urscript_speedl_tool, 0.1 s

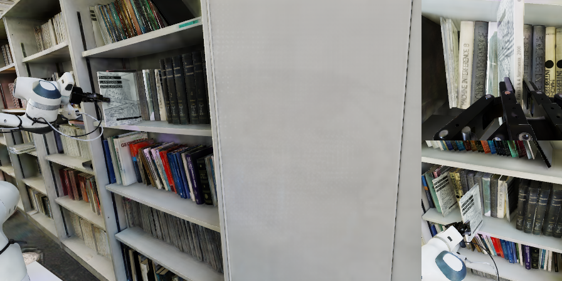R -481 45 1195, 65 25 72, -76 8 65, 16. Camera 613, -2 22 97, 100 9 0

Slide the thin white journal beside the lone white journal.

speedl(in_tool([-0.007, 0.129, -0.005, -0.05, -0.01, -0.05]), a=5)
rq_move(254)
